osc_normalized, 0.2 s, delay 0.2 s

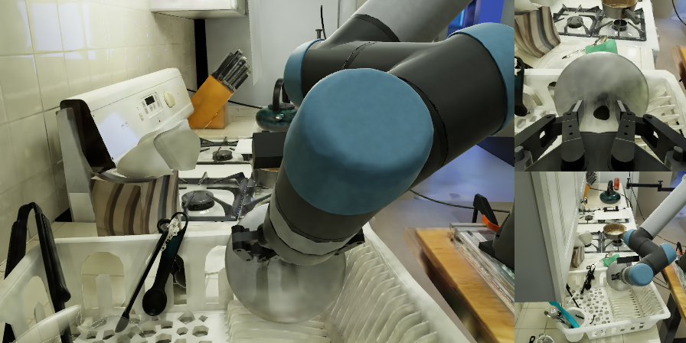R 483 63 120, -12 -73 -67, -99 15 1, 44. Camera 631 474 365, -25 -92 -31, -97 26 0

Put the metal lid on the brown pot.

[0.003, -0.002, -0.003, 0.000, 0.000, 0.000, 0.99]
